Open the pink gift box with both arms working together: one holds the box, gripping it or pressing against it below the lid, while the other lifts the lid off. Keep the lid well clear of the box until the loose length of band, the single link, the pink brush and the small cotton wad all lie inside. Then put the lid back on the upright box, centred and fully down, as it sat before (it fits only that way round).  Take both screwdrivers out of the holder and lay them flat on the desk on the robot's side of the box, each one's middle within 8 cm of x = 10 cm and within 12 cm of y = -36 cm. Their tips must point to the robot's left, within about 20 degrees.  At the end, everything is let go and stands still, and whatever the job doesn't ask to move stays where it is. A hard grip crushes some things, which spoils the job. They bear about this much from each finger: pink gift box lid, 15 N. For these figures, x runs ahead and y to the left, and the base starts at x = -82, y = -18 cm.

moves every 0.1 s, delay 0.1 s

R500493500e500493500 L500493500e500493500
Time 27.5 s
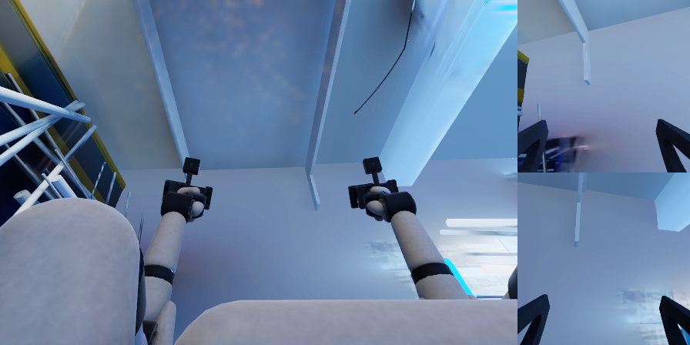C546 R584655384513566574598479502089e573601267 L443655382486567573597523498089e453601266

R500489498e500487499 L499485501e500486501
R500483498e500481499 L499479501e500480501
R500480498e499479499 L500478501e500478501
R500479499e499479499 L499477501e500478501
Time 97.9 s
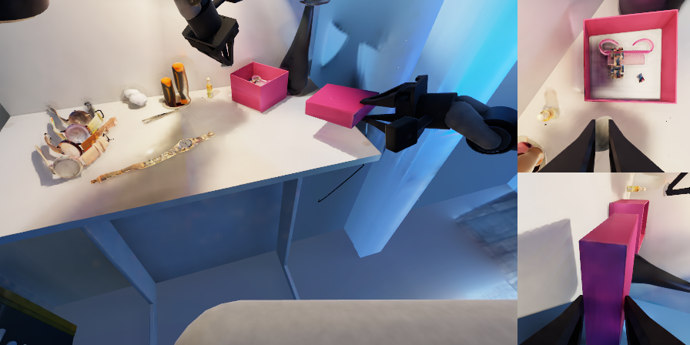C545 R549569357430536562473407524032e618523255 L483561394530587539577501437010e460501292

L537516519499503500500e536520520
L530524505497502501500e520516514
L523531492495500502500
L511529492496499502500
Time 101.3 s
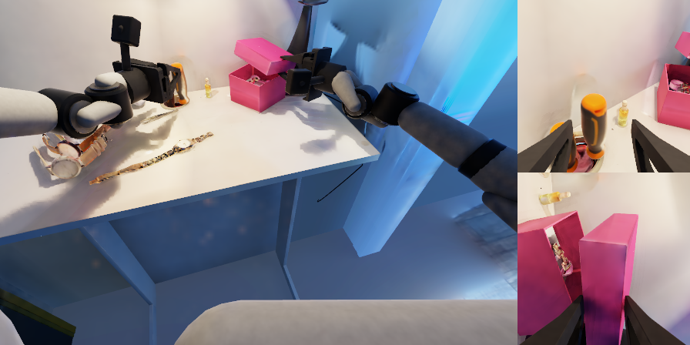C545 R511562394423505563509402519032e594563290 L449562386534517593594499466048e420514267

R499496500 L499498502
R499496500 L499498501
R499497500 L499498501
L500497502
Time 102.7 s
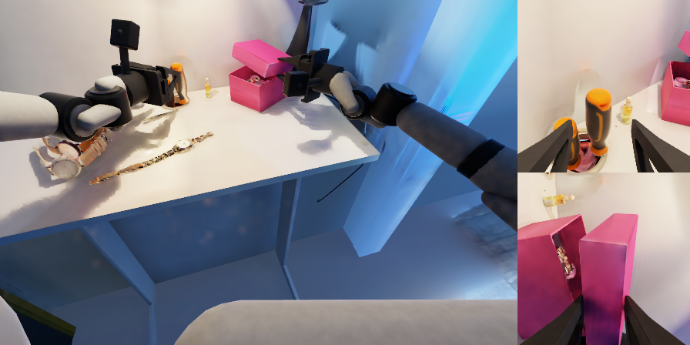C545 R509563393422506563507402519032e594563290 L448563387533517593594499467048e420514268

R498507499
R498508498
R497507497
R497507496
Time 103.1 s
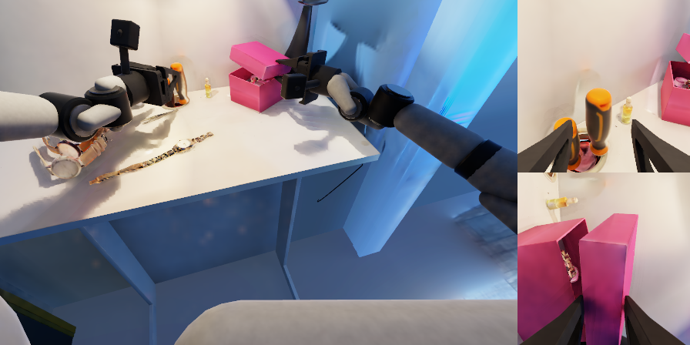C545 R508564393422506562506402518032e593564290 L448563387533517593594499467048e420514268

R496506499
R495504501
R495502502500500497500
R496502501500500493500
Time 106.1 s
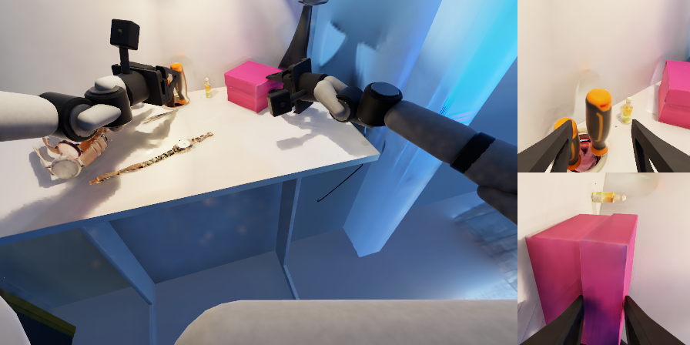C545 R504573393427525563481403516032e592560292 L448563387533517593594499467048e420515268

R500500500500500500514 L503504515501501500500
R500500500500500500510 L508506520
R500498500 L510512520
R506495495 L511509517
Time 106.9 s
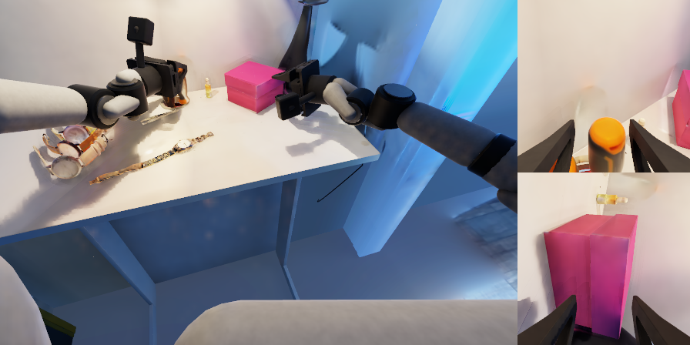C545 R509572388426526562480403516044e598558288 L450565398533516593594501467042e423519277

R533492483 L502502499500501500482
R531491486500500500500 L502502499500501500482
R529491484499498500500 L501502499500501499484
R530492483 L501502499500500499491
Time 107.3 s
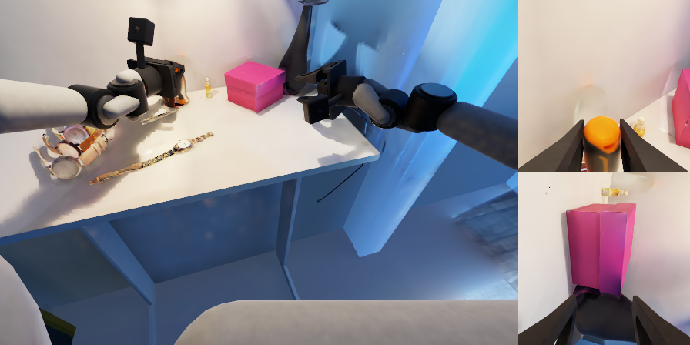C545 R520570382427527562479404517044e606552281 L450565398533516593594500467028e423519277

R533490483499499499500 L501502499499500500491
R521494489 L501500500500500500491
R521493489
R524490485500498501500
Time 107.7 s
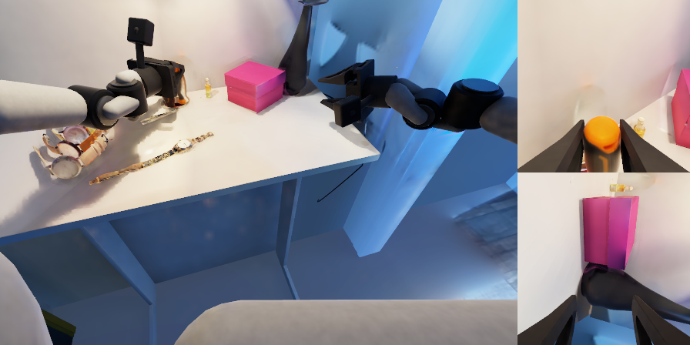C545 R532568375426530560477405518044e613543273 L450565398533516593594500466028e423520277

R533489483500498499500
R522492491
R521493490499500500500 L500495500
R524490484499498501500 L500490500
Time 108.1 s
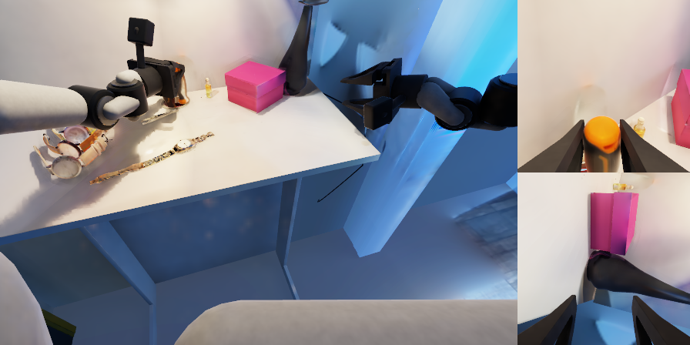C545 R542566370425531558475405518044e616536267 L450565398533515593594500466028e423520277

R534490483499499499500 L499485500
R522492491 L500489500
R520492491500499500500 L500481501
R524489486 L500474501
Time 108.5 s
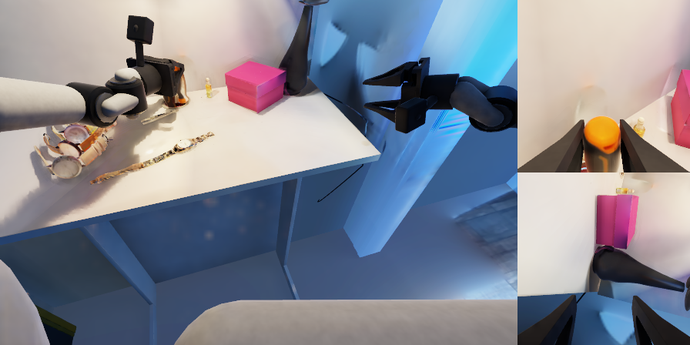C545 R550564364423532555474405519044e618528261 L450564398533517593594500467028e423519277

R535489485500500500500 L500468500
R524493491 L499474501
R522493491499500500500 L499471501
R525490486499498500500 L500467500
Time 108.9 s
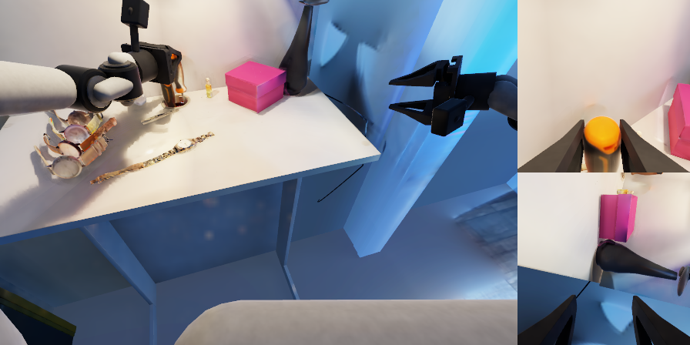C545 R560562359423533554472406518044e618522256 L450558398533517593594500467028e423516275

R533489486 L500457501
R525491491 L500456501e497489489
R513494494500500500500 L501464500e496492491
R507497496 L499473499
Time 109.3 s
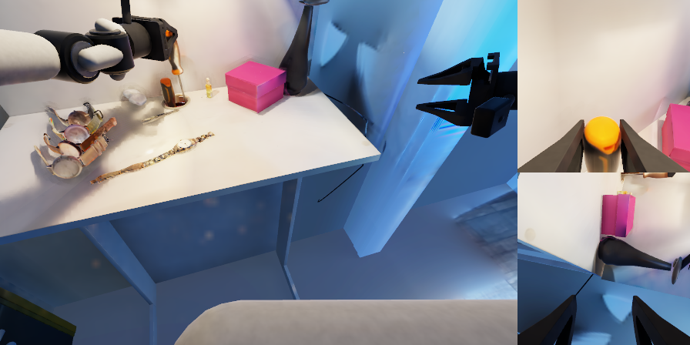C545 R570558353422534552472406519044e617517252 L450544399533516593594499467028e423511272

R506497497 L499481498
R506497498 L499480499
R505498499 L501478499
R502498499 L502481500
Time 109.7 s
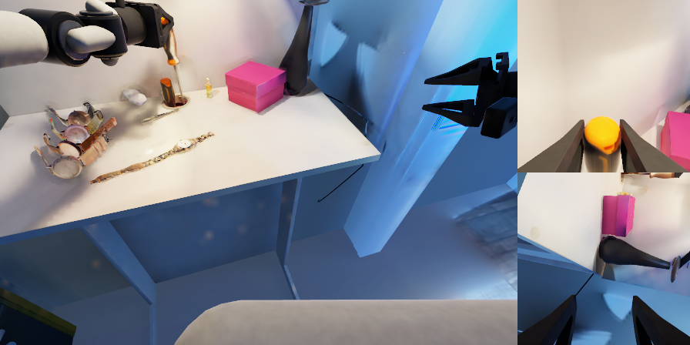C545 R572558352421534552473406519044e617516252 L450540398532517593594500467028e423510270

R501498500 L501483500
R501498500 L501483500
R501498500 L500482500
R501498500 L499483499
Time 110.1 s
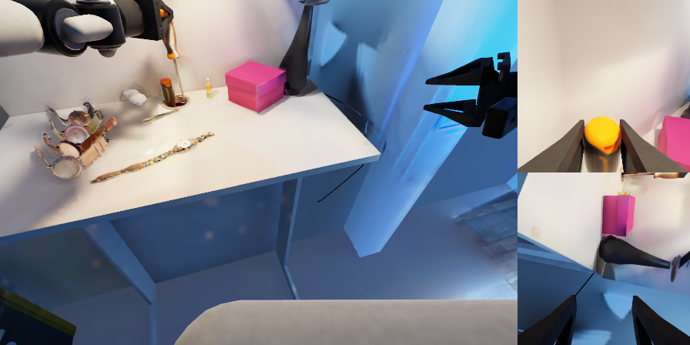C545 R572558352421534552473406519044e617516252 L450537398533517593594500467028e423509270

L499486499
L499489500
L500490500
L500490500
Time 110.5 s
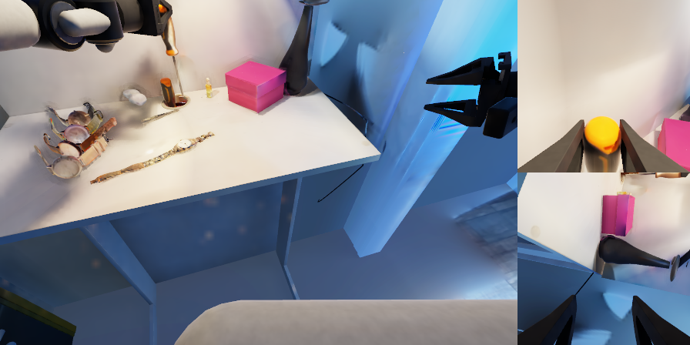C545 R572558352421533552473406519044e617516252 L450535398533517593594500467028e423508269

L500490500
L500490500
L500492500
L500496500
hold
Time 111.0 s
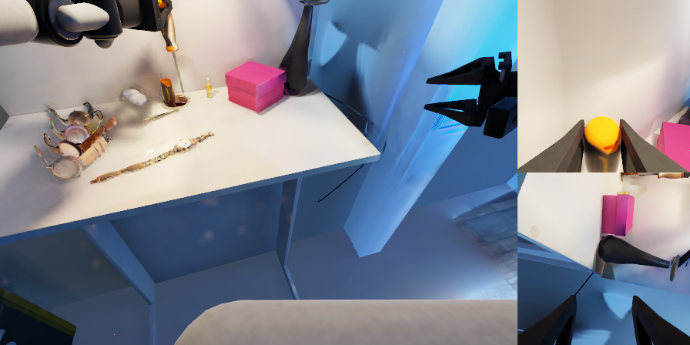C545 R572558352421533552473406519044e617516252 L451533398533516593594500466028e423507269

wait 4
L507502496497502504490
L514506493495504507490
L529511488491508514490
L540519483487511519490
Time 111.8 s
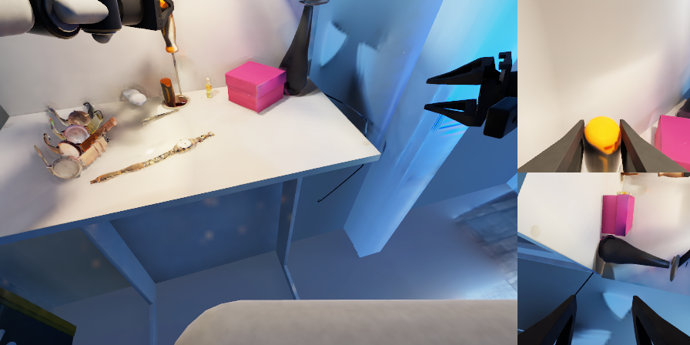C545 R573558352421533552473406519044e617516252 L453534396534524591593505464028e424506269

L548518482486513521490
L548515482486514521490
L547515482486513521490
L545517482486512521490
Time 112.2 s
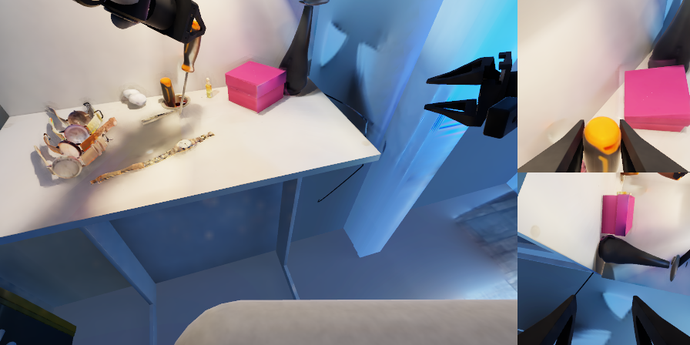C545 R573558352421533552473406519044e617516252 L468542390538549578583519448028e429501270

L545519482486513521490e522492519
L543518483487513521490e525494521
L543519483487512520490
L544520482486512521490
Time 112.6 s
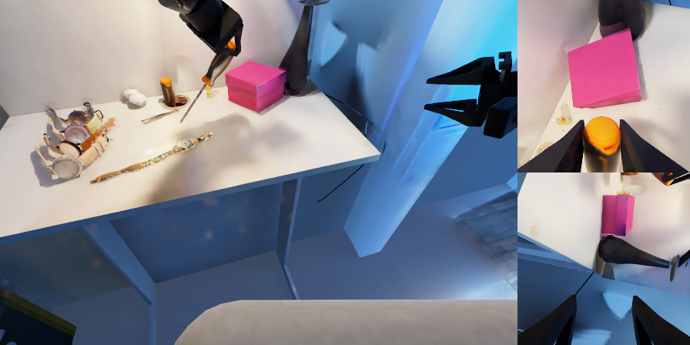C545 R572558352421533552473406519044e617516252 L487550381530577556563528428028e440496277

L543518483486512521490
L544518483486513521490
L544519482486513521490
L543519482486512521490
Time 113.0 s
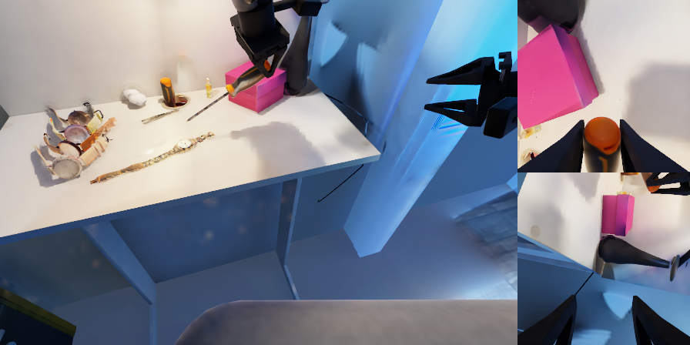C545 R572558352421533552473406519044e617516252 L504558373513593534541526413028e457494285

L537522486490510517490e547507515
L532526489493508513490e536512514
L522533493496504507490
L514538497498501503490
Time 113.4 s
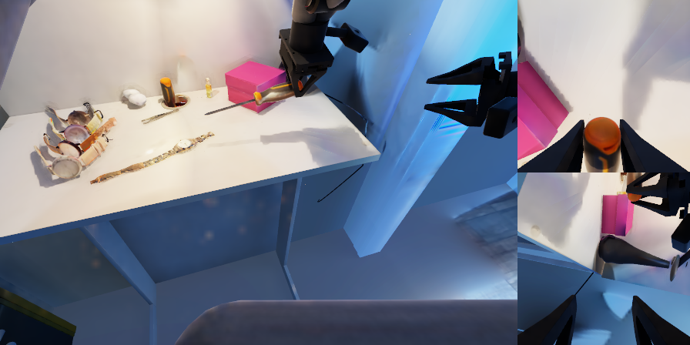C545 R572558352421533552473406519045e617516252 L518566368496598521524521405028e475496291

L508537499
L506532499
L503525499
L501520499
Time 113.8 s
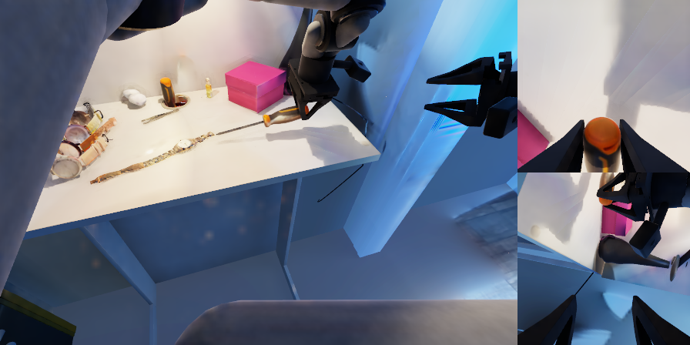C545 R572558352421533552473406519045e617516252 L522577367494598520523520405028e477502295

L499515500
L499514500
L499511499500500500520
L498508499499500500520
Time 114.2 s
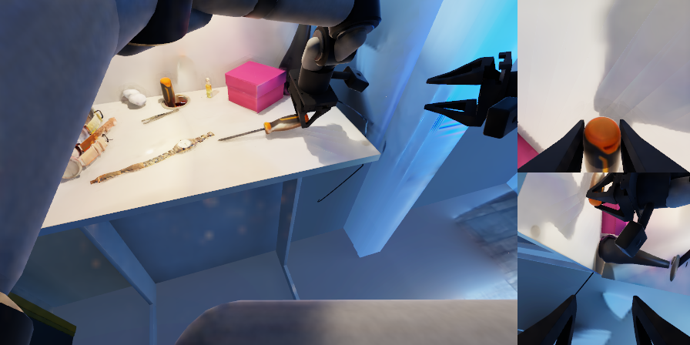C545 R572558352421533552473406519045e617516252 L523583367495598520524521405031e477505297

L499504500499500500514
L498503500
L499503499
L499503500
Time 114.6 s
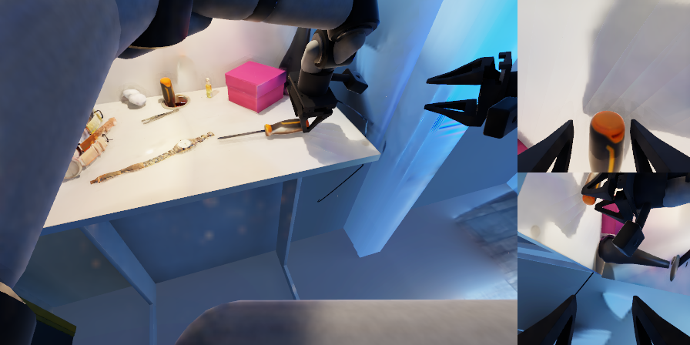C545 R572558352421533552473406519045e617516252 L522584367495598520524520405046e477506297

L498503500
hold
hold
hold
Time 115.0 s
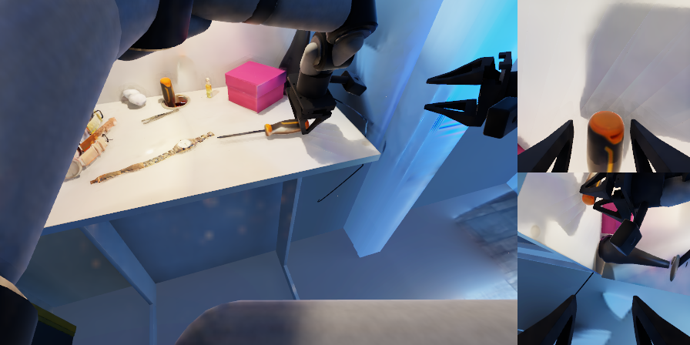C545 R572558352421533552473406519045e617516252 L522585367495598519524520405046e477506297

hold
L500492499
L501484497
L494476498503498498500
L488471499506497495500
L468478506510491488500
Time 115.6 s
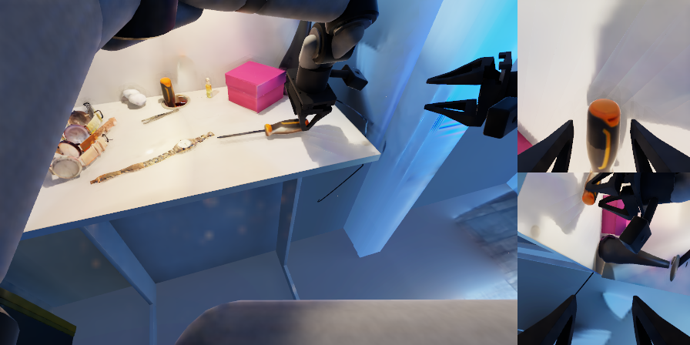C545 R572558352421533552473406519045e617516252 L521580366497598520525520405046e472504296

L452486511514487483500
L443494513514486481500
L442497511513486481500
L446494511514486481500e438515473
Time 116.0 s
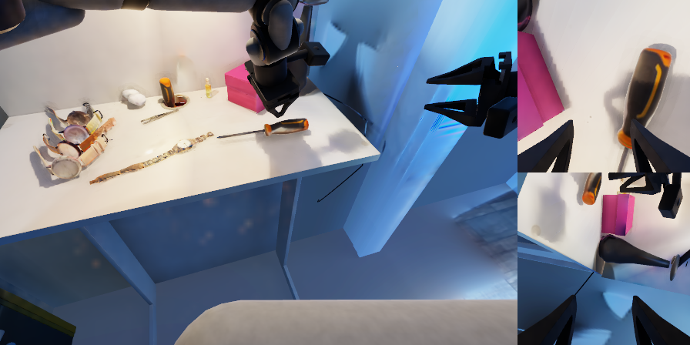C545 R572558352421533552473406519045e617516252 L504574370514590540545530416046e449504290

L447493510514486481500e445516470
L446496510513486481500
L445496509513486482500
L446495509514487482500
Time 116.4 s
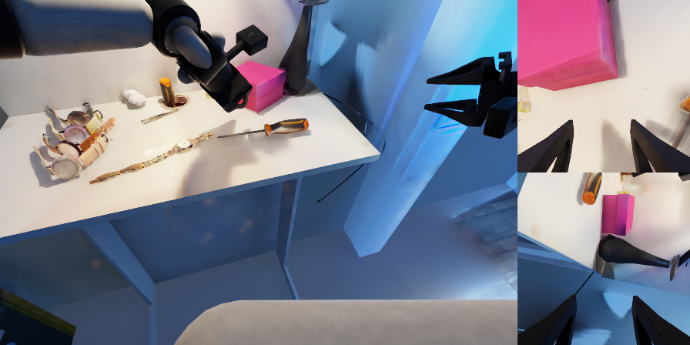C545 R572558352421533552473406519045e617516252 L484571375528573562568531433046e428509278

L447496508514487481500
L446497508513486481500
L447497508513487482500
L453501511512488483500
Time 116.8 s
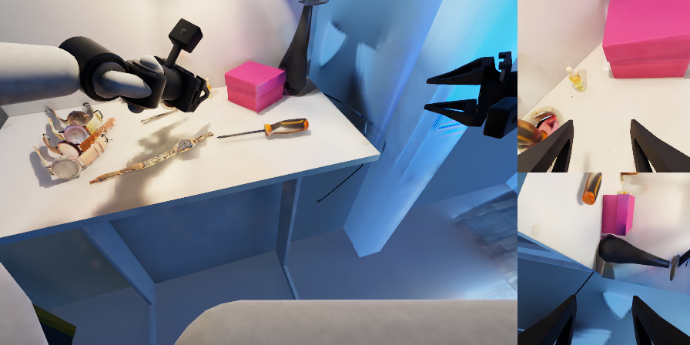C545 R573558352421533552473406519045e617516252 L463569379532550581585521452046e418514267

L456504515512488484500
L458508518511488485500
L462510519510490485500
L471509515508492489500
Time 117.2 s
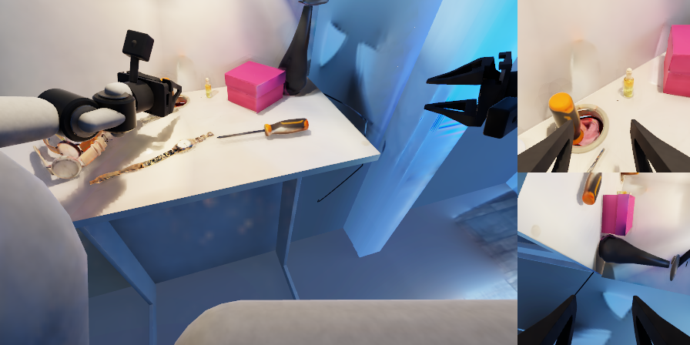C545 R573558352421533552473406519045e617516252 L446570385527527592595507470046e415520265

L482508511505495492500
L494502506503498495500
L499497504
L500496502
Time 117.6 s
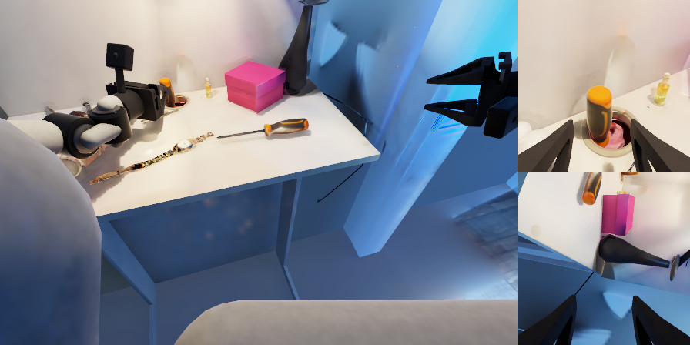C545 R573558352421533552473406519045e617516252 L439574388523519595597500476046e414526268

L500496502
L500496502
L500496502
L500497501
L500498500
hold
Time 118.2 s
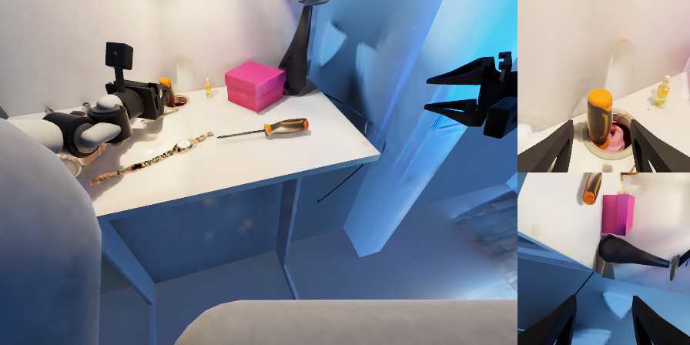C545 R573558352421533552473406519045e617516252 L439573389523518595597500476046e415526268

L501501507
L502504514
L505507519
L508510519
L507510516
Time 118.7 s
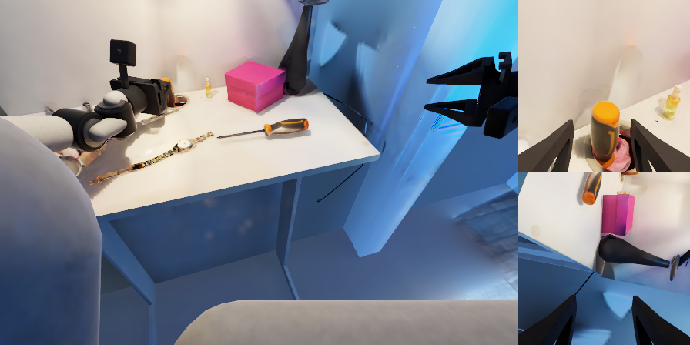C545 R573558352421533552473406519045e617516252 L439574395523517596597499477046e416529272

L507508513
L504505507499500502491
L503503502499500502491
L501501500499500501488
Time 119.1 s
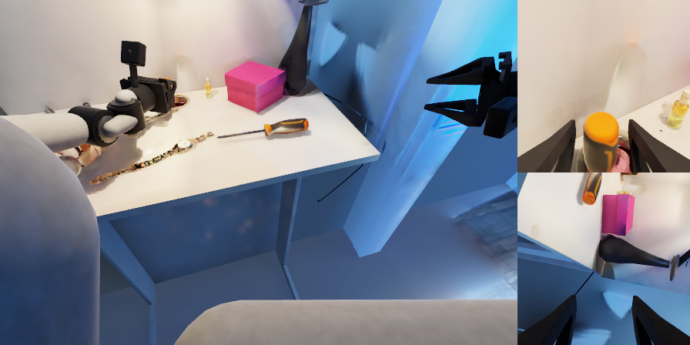C545 R573558352421533552473406519045e617516252 L441576399523517596597499477043e418532277

L499501499499500501493
hold
hold
hold
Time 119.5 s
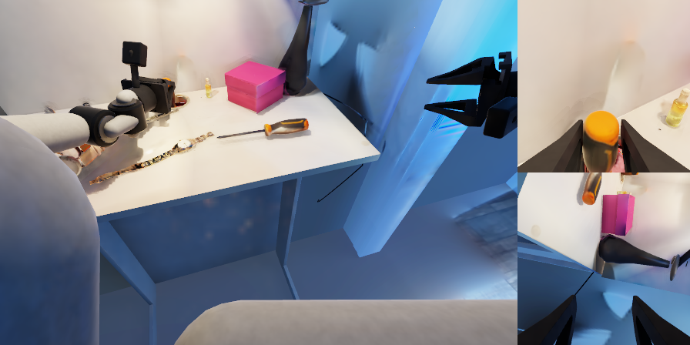C545 R573558352421533552473406519045e617516252 L441576399524518596597499476031e418532277

hold
L500499500500500500491
L500499500500500500491
L501500500500500500484
L501499500500500500491
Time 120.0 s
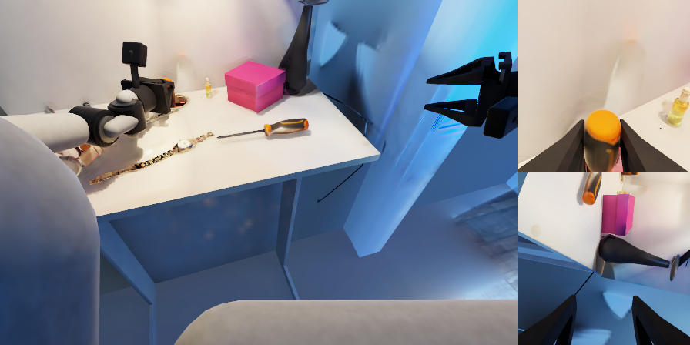C545 R573558352421533552473406519045e617516252 L441576399523518596597500476028e418532277

L501499500500500500491
L500499500500500500491
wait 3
L500492500
L500484500
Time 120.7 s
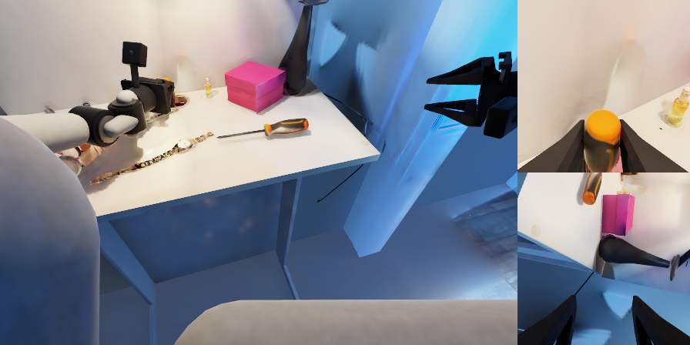C545 R573558352421533552473406519045e617516252 L441576399523518595597500476028e418532277

L498473500
L499460501
L501443502504501499490
L503425504507501499490
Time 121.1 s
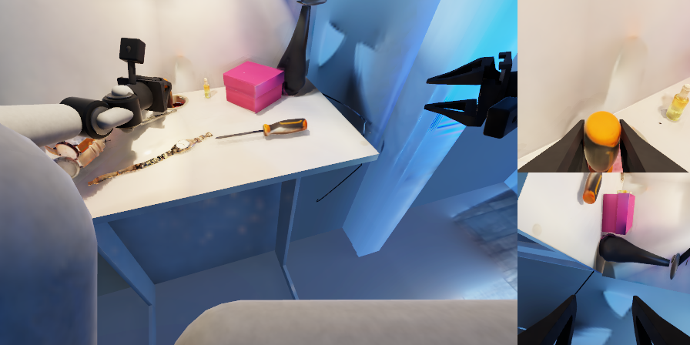C545 R573558352421533552473406519045e617516252 L440576398522525594597500477028e418529275

L504426507510501499490
L500500500500500500490 B500500500
L500500500500500500490
L500499501
